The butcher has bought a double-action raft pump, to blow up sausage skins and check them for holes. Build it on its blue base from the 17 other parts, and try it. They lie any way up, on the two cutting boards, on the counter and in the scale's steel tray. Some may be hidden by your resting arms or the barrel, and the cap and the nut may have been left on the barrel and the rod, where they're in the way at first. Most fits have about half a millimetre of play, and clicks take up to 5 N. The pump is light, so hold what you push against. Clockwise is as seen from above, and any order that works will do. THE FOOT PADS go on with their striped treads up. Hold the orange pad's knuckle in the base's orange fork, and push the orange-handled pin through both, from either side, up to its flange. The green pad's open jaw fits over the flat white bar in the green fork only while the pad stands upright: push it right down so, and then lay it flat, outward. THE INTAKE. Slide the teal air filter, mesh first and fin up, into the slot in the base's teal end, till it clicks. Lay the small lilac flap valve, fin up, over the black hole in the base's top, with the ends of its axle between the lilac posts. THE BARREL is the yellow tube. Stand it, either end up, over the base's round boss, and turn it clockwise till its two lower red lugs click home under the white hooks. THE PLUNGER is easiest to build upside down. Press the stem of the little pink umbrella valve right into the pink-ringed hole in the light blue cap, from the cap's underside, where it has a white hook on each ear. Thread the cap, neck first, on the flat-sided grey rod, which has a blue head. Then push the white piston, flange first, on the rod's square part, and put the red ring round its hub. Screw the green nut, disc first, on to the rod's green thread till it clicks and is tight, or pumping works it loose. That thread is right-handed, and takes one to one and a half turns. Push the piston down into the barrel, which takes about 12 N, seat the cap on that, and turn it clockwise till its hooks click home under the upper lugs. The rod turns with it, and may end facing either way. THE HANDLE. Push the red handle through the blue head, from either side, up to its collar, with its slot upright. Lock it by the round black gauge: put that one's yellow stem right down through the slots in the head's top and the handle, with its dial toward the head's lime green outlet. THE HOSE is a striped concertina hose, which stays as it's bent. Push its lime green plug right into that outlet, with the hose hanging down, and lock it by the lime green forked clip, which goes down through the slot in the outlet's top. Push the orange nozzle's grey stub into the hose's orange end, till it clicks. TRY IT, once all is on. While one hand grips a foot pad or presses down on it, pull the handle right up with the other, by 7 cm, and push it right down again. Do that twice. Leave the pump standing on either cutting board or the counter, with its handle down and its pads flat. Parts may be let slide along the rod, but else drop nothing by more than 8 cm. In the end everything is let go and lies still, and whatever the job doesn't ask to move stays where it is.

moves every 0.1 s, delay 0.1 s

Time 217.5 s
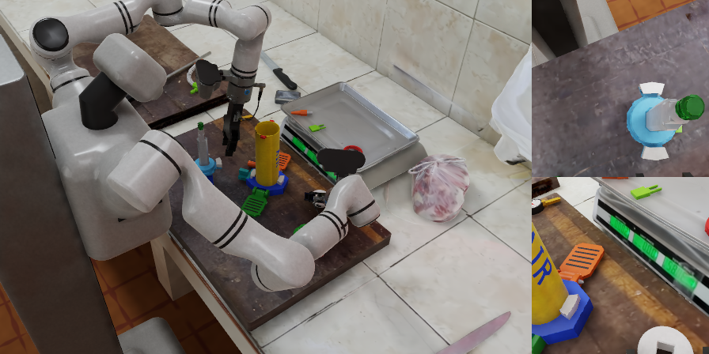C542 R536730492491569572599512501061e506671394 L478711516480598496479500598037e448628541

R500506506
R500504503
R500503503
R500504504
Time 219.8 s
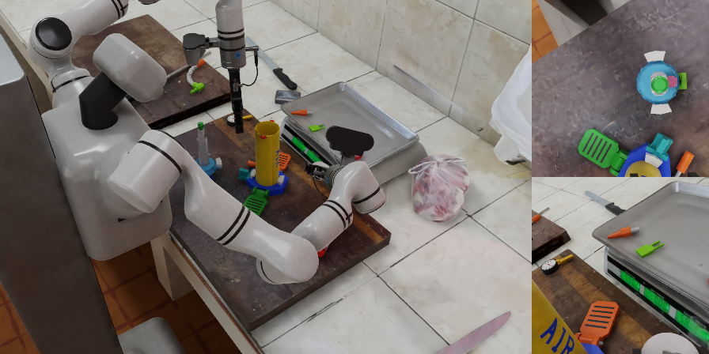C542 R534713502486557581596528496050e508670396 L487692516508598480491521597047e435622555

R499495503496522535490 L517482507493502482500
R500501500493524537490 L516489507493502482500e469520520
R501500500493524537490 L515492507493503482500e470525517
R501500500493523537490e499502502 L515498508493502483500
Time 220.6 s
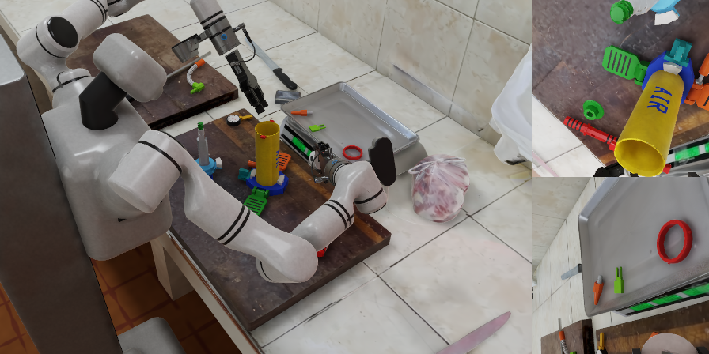C542 R533707505484549586517587454050e508671398 L502683520551575458518538591047e411638567

R495468517510504516490 L515499505493501483500
R495468517510504516490 L515498504493500483500
R495468517510503515490 L516497504493500482500
R495470516509502515490 L515497503494501483500
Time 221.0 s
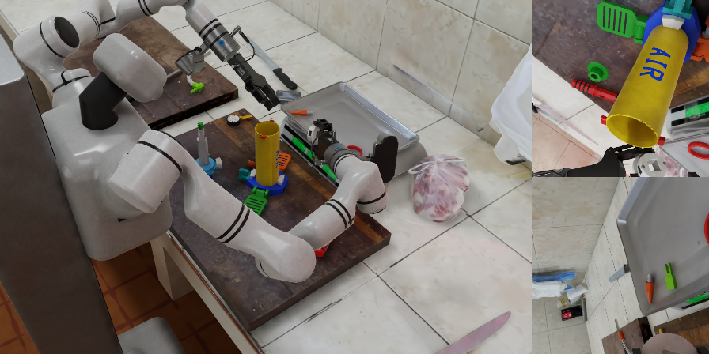C542 R532693512480532593495594467050e507672400 L508682521567556451531539587047e403652566

R495474514508501513490 L513497503494500486500
R497481510506501510490 L510497503494499489500
R498484508504501508490 L510496503495499489500
R498486507504500507490 L510496503496500489500
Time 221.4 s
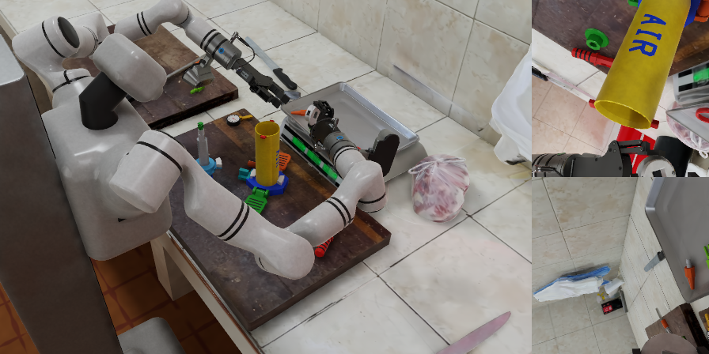C542 R530684516478519596478595476050e507673404 L513681522575539447540537584047e399664561

R499488507504500505490 L509496503496500490500
R499492505502500504490 L507498502496499493500e503518487
R499495503 L506498502496499494500
R500498501 L506498501497500493500
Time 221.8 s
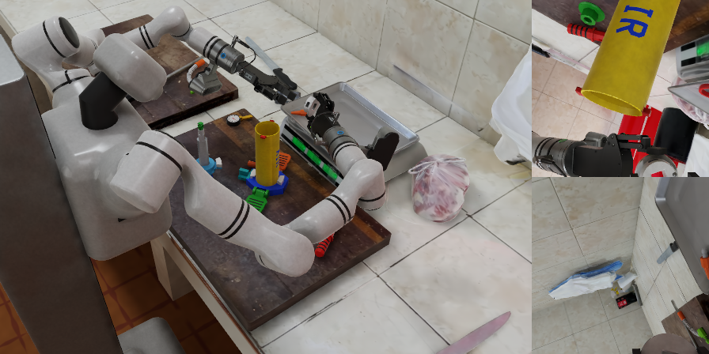C542 R530680518477514596472594480050e507674405 L516679523579526445545534582047e400671556

L507497502497499493500
L507497502497499493500
L507497503497499493500
L504499502498500496500
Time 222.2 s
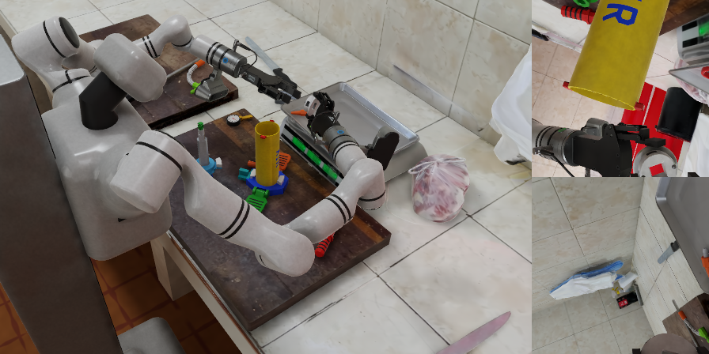C542 R530680519477514596472594480050e507674406 L519678524582516445549531581047e401675552

hold
hold
L500498501
L500499501
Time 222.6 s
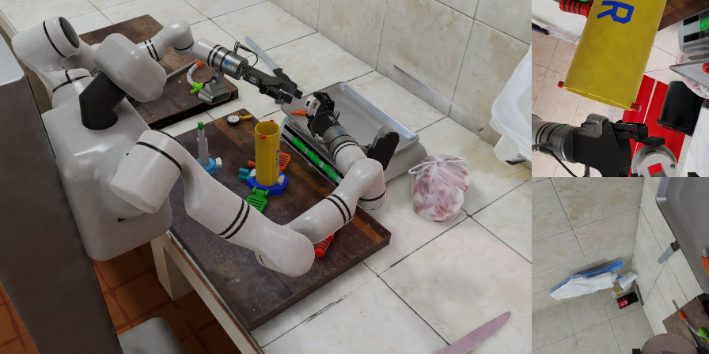C542 R530680519477514596472594480050e507674406 L520678524582514444550532581047e403677551

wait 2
L507501496
L513502492
L515503490499500500500
L508502494
L506502495
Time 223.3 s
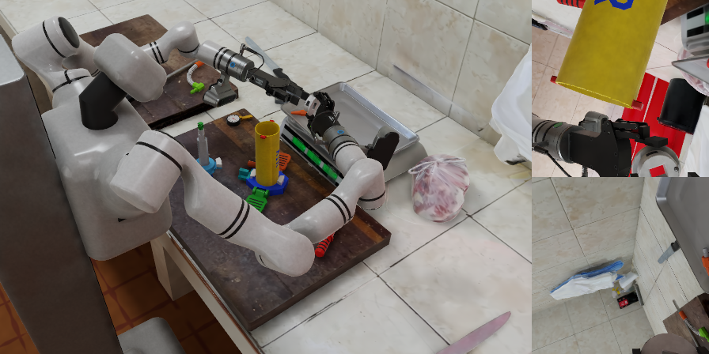C542 R530680519477514596472594480050e507674406 L524678521582513445550532581047e406677550

L507503495
L508503494
L507503495
L504502497
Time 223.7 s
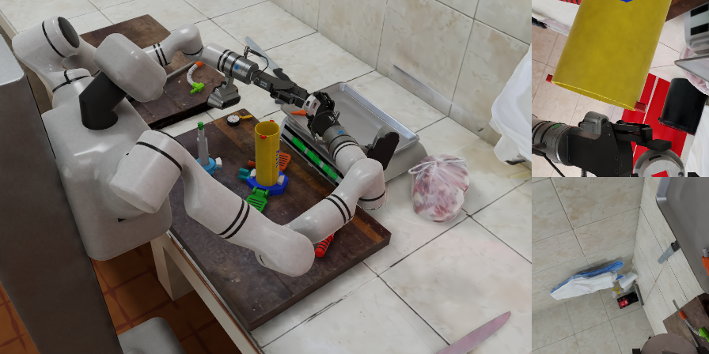C542 R530680519477514596472594480050e507674406 L526678520582512445549532581047e407677549

L504502497
L505502496
L506503495
L504502497500500500477
